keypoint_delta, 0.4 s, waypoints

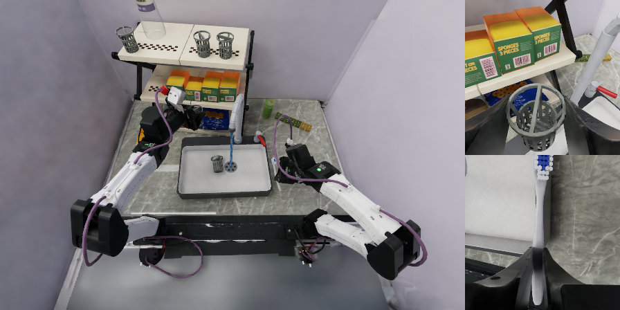R 207 750 336, -25 83 49, 96 27 3, 13. L -124 550 519, 57 -1 82, 82 -8 -57, 57. Camera 864, 2 86 51, 100 -2 0

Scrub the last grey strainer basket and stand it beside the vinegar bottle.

R468477489406447449370458451 L562583470528482446573483460
